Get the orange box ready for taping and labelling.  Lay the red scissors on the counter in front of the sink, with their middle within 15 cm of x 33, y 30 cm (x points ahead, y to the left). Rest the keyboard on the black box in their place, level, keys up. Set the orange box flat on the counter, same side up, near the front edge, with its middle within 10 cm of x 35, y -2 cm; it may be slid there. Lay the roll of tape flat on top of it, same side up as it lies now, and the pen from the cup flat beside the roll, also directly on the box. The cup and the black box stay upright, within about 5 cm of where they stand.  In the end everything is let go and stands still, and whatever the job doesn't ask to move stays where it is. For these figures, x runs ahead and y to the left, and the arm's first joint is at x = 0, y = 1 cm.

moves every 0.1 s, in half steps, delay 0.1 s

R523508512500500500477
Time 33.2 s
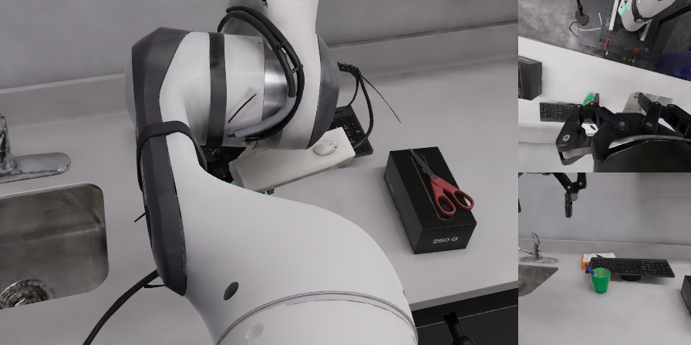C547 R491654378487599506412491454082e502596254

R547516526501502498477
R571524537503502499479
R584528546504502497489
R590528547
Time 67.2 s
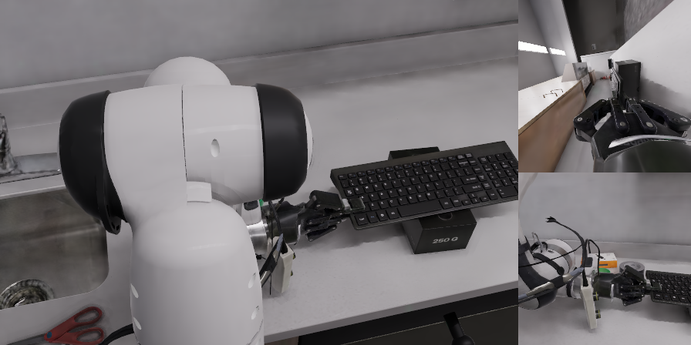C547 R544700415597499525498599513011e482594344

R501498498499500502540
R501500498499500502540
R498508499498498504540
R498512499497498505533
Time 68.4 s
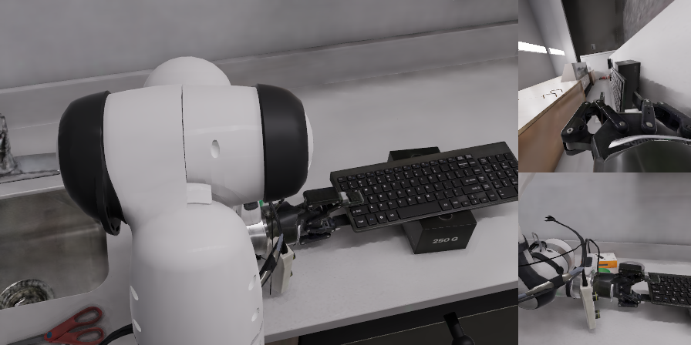C547 R544700415597500525497599513062e482594343

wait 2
R482500491
R461500480
R439500470
R426496461
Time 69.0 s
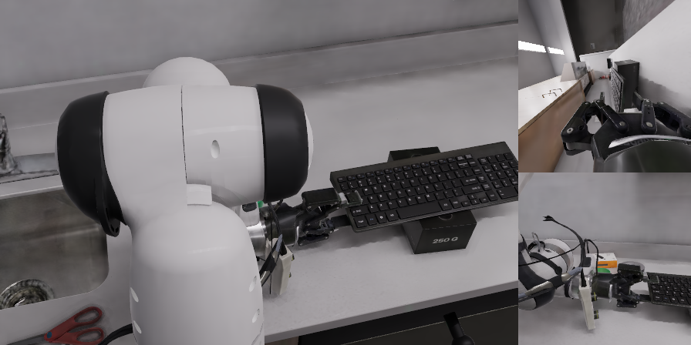C547 R542701414597501526496599513062e482593342

R426474470501498512520
R431452481499492524520
R441432502501496538518
R446418513503502548509
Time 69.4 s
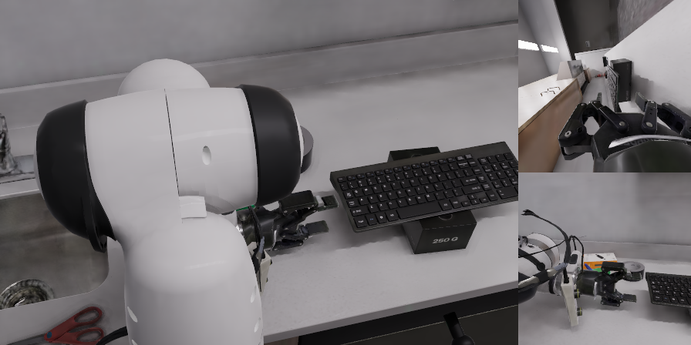C547 R532700413595508529488599511077e480590335

R448416528505508552500
R452424539506514555500
R455442554506518555500
R458458566506522555500
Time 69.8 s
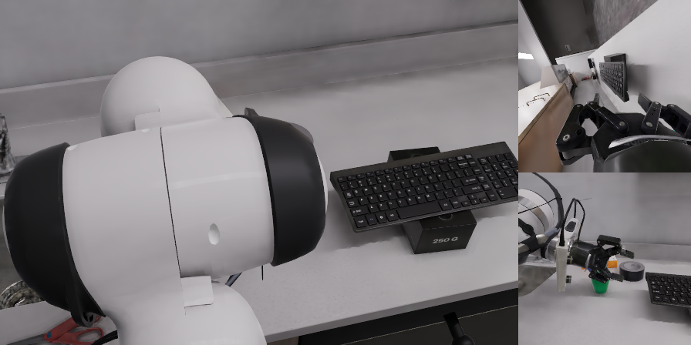C547 R524688417591531528464592515082e482583317

R459476578505524552500
R457490586504526551500
R456502592503528548500
R457514599501530547500
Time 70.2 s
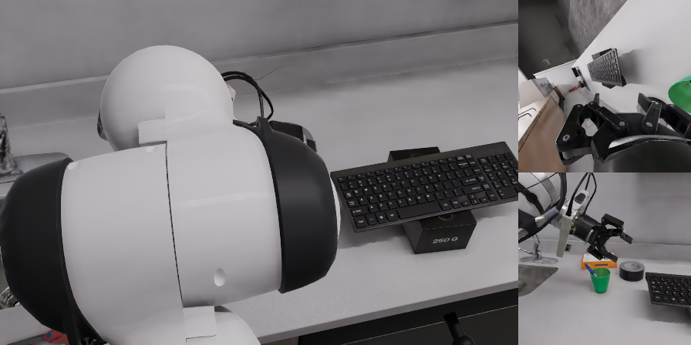C547 R517681427582553522442578524082e484582313

R457528604499530547500
R457540608500530545500
R456548610498530544500
R456554610499530542500
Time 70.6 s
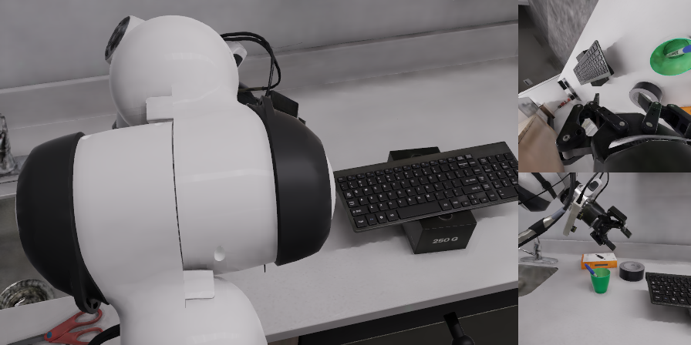C547 R512679439569570516429562534082e484584320

R456558610500528540500
R456562610498528539500
R455566607499528538500
R454570606499528538500
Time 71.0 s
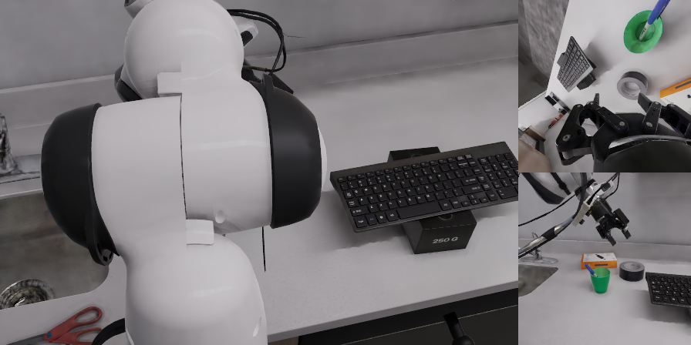C547 R506682453555582511423546545082e484588333

R455574605499528538500
R453578604499528538500
R454582602500528536500
R452586601498528535500
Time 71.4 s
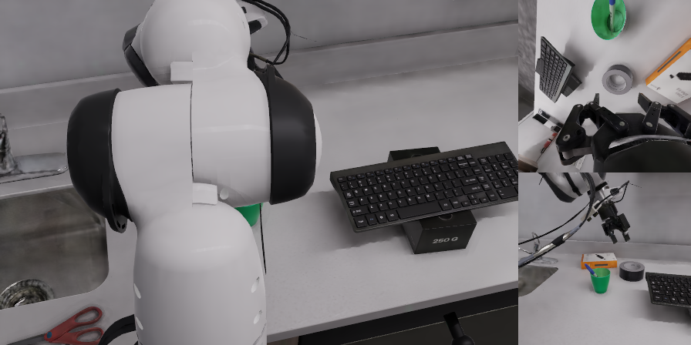C547 R502686466541591509423530556082e484595344

R450590600501528534500
R447592597501528534500
R446596594501530534500
R446596591502532532500
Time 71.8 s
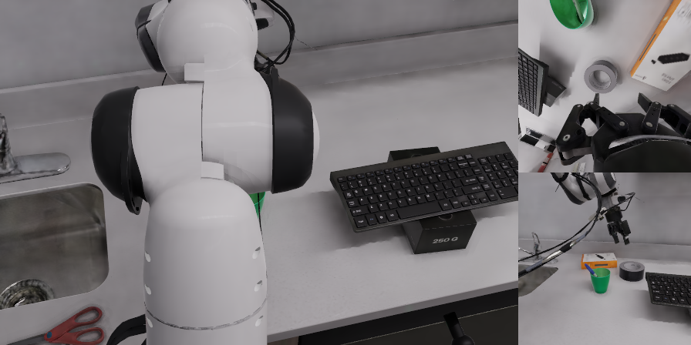C547 R498692480528595509426515565082e485603355

R453586568500526527500
R454584560499524524500
R454580551500524522500
R454576547500524522500
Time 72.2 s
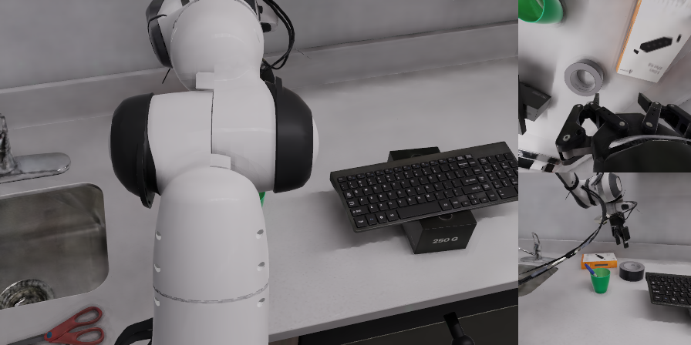C547 R496698490519598511432505573082e486612363

R456574539499522520500
R460574531499522520500
R461572525500520518500
R462570519500520518500
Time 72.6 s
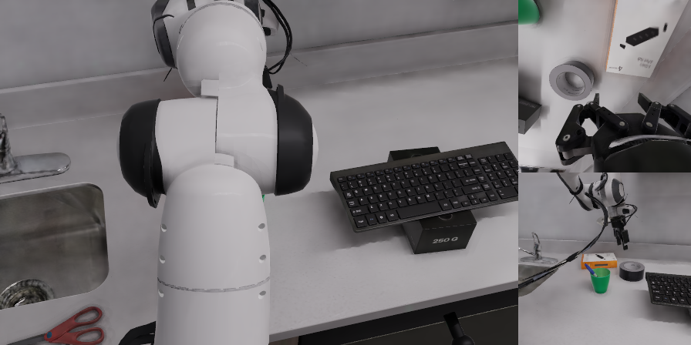C547 R494701496514598514438497578082e487617367

R463568515498520517500
R462566513498520517500
R463566511499520515500
R462564508497518514500
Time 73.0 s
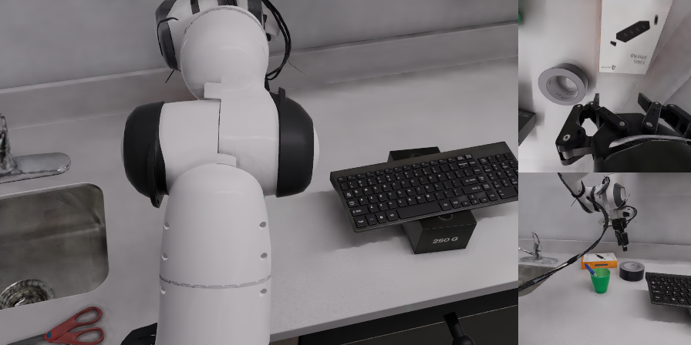C547 R493703499511598518443491582082e487619368

R463562502494514513500
R466560496492510512500
R467556495491508509500
R467556495491508509500
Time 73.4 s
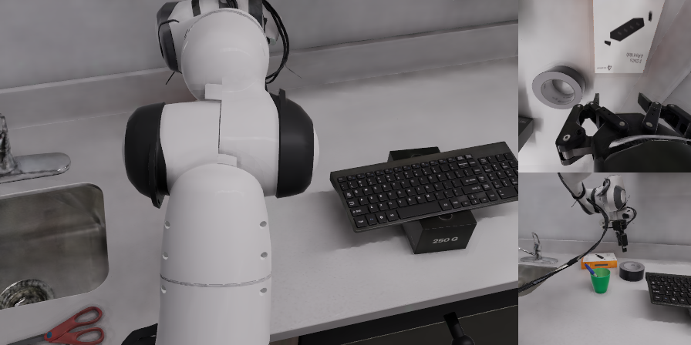C547 R493704500510598519447489584082e487620369

R467556495491506509500
R468556493491506509500
R474552494492506507500
R482536496493504505500
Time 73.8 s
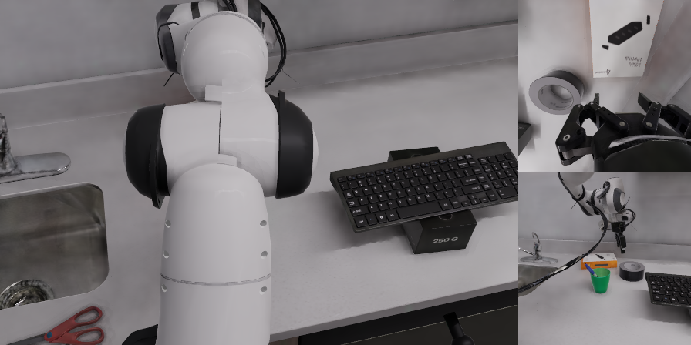C547 R490707500507598518448488585082e487621370

R490518497
R496502496
R498492495
R501492494
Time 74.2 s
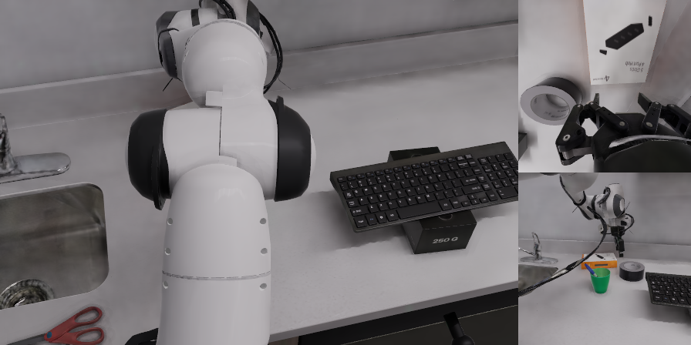C547 R489712500505599516450489586082e487625371

R501494494
R503498495
R503500495
R503500495
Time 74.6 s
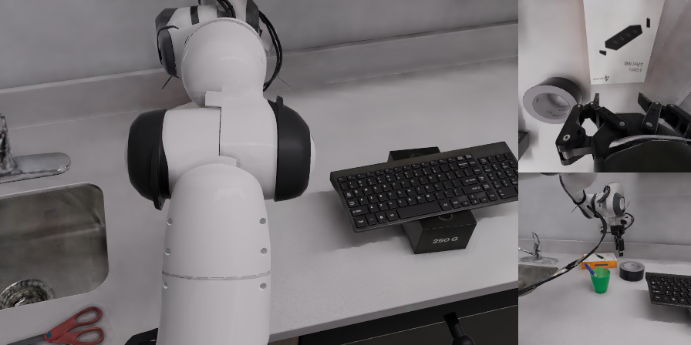C547 R488711500506599515450489586082e487625372

R503500495
R503500495
R503500495
R499522497
R496546500
R495568502
R494584508
R487566507
R481544506505500498500
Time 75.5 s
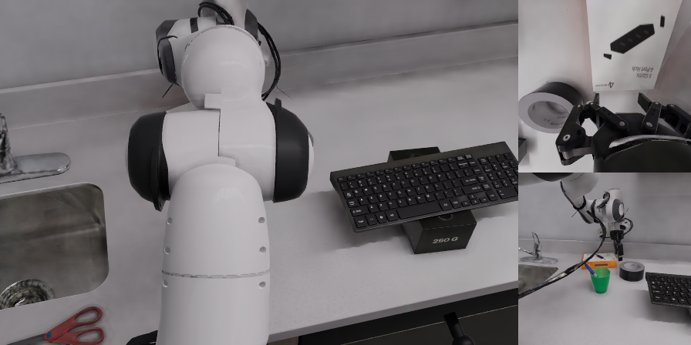C547 R488719498506599513449492586082e487626372

R455520505508486497500
R431504504509472496500
R412500497510458494500
R404498486510452494500
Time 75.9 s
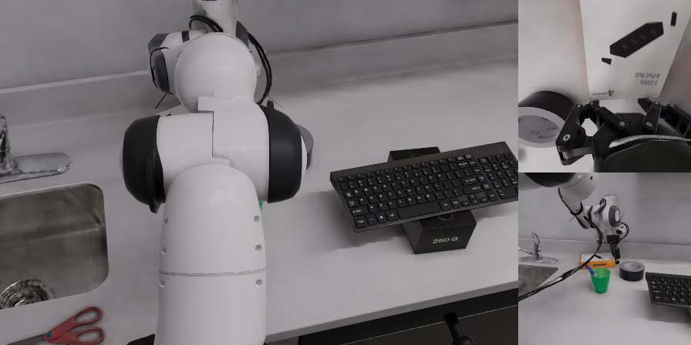C547 R481723499505599515444491583082e484627373

R405496475508448493500
R410496466507446495500
R413494459507446495500
R416494454506446496500
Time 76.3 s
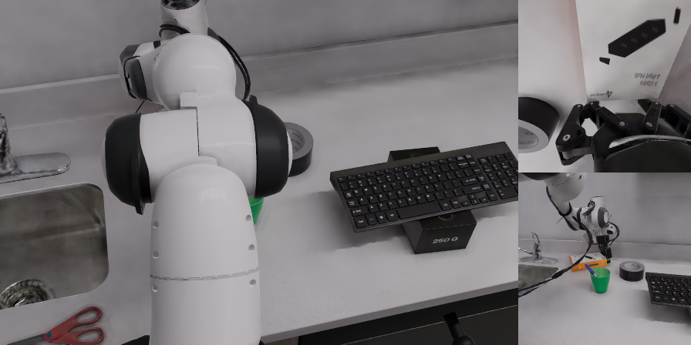C547 R466724496503598518427490567082e480624371

R419494444506446496500
R420492440506446496500
R424492433505446498500
R427490430505446498500
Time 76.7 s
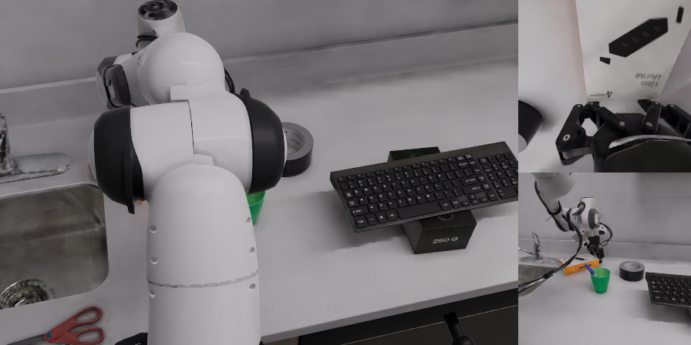C547 R453724490499598519412490547082e479619368

R433490424504446496500
R437490420503446495500
R444490416502446492500
R449490414500446491500
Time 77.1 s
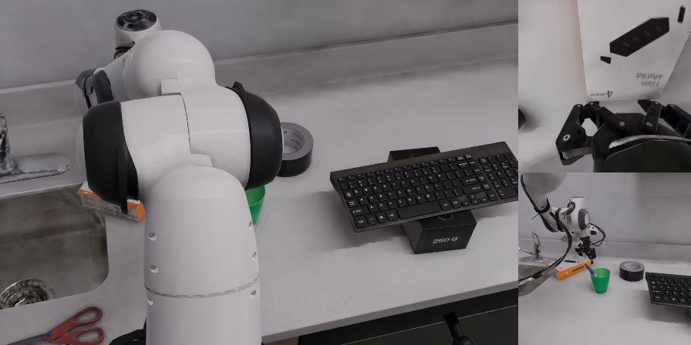C547 R442724479495598517404491525082e478613364

R454488412500446491500
R460488411500446491500
R466488407500446491500
R471488405500446491500
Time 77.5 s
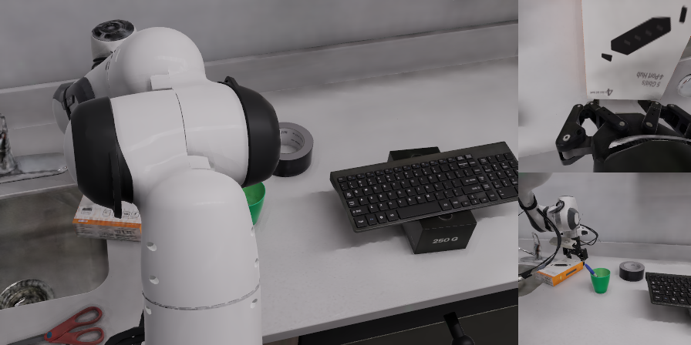C547 R434724467495599512400495500082e477608359

R478488402500446491500
R484486403499446493500
R492486400499446493500
R498484401499448493500
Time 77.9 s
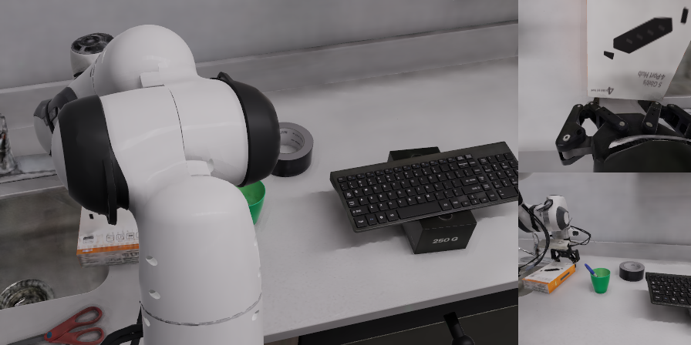C547 R429725452496600507403498476082e477603354

R503484399499448493500
R507484401498446495500
R514482400498446495500
R518482402497446496500
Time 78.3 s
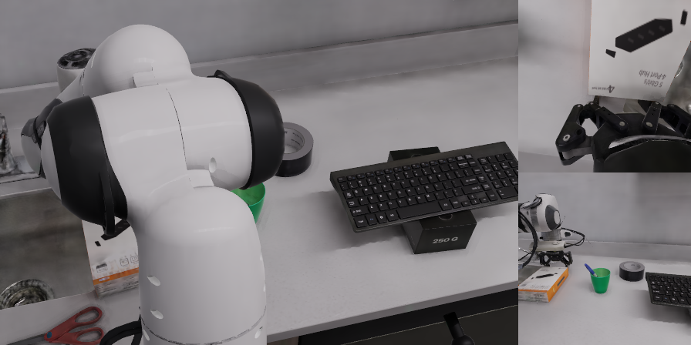C547 R428725437498600502412499453082e477597347

R524482402497448496500
R528480404499448497500
R522480433503462499500
R537478453504486500500
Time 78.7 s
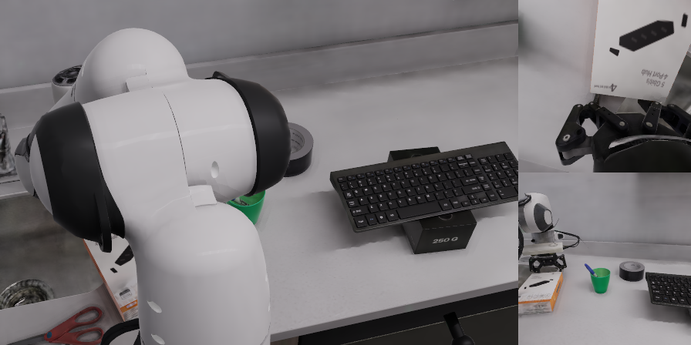C547 R431725423501600497425499434082e478592340

R545480473505506503500
R551482483507514504500
R538482495509512504500
R530484497510510503500
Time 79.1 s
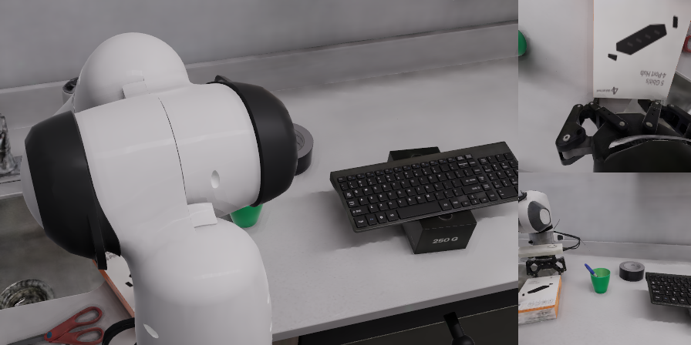C547 R438725416501600495424498436082e479589334

R525484499510510503500
R521484499510510503500
R520484501511512501500
R518484504511512501500
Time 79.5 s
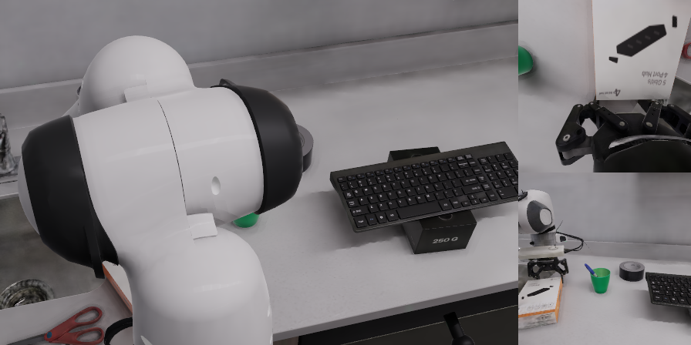C547 R442725414501600495420498440082e480588331

R515484505511510501500
R513484504510510503500
R513484504510510503500
R510484507510506503500
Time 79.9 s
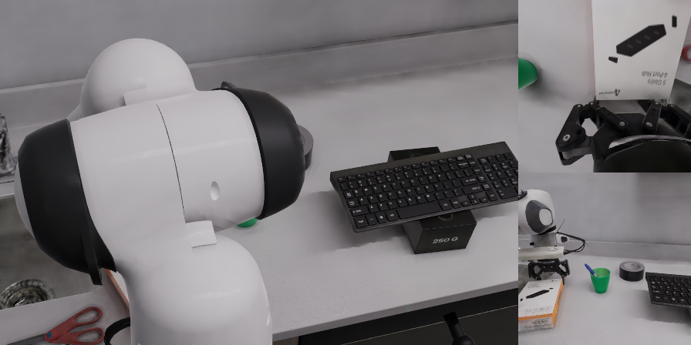C547 R445725413501600495417498445082e480587329

R505484512511504501500
R500484513511502501500
R497484514511500501500
R496484516511500501500
